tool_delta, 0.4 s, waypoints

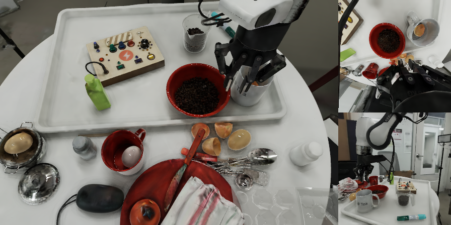R 139 402 264, -9 97 -20, 97 5 -22, 28. Camera 546, 0 89 45, 100 0 0

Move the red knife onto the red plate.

R403445559497488530499
